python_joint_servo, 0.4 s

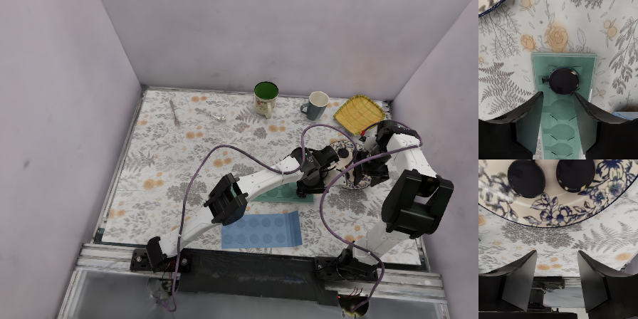R joints -15 104 77 -63 -1 -13, 285 -387 82, 2 0 -100, -2 -100 0, 52. L joints -61 150 144 -63 7 28, 271 -184 47, 7 -37 -93, -100 -2 -7, 41. Camera -100 44 937, 47 2 -88, 4 -100 0
right.servo_j([-0.261, 1.811, 1.349, -1.100, -0.010, -0.232])
right.gripper.move(0.052)
left.servo_j([-1.069, 2.619, 2.509, -1.095, 0.123, 0.484])
left.gripper.move(0.041)

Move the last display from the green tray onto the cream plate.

right.servo_j([0.107, 1.739, 1.195, -0.979, -0.026, 0.179])
right.gripper.move(0.053)
left.servo_j([-1.299, 2.029, 1.642, -0.574, -0.614, 0.609])
